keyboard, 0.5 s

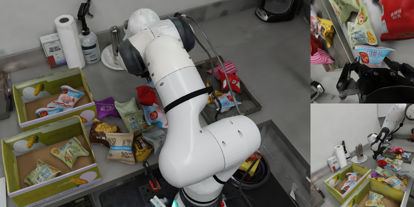R 12 1068 1056, 34 94 -1, -94 34 1, 88. Camera 1103, -1 76 65, 100 1 0

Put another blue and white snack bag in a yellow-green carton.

> d1 f3
